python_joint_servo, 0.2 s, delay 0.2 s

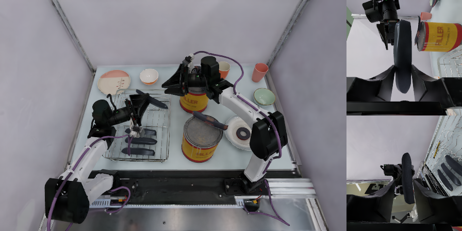R joints 28 101 84 3 -52 72, 336 55 331, 15 98 -14, 11 -16 -98, 42. L joints -8 58 34 23 61 89, 293 134 305, 36 -93 -1, -4 -1 -100, 37. Camera -176 11 953, 52 2 -86, 0 -100 -2
right.servo_j([0.497, 1.763, 1.474, 0.054, -0.907, 1.252])
right.gripper.move(0.042)
left.servo_j([-0.136, 1.021, 0.591, 0.398, 1.071, 1.556])
left.gripper.move(0.037)

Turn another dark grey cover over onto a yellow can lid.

right.servo_j([0.537, 1.761, 1.387, 0.224, -0.930, 1.354])
right.gripper.move(0.041)
left.servo_j([-0.150, 1.022, 0.536, 0.581, 1.056, 1.516])
left.gripper.move(0.024)
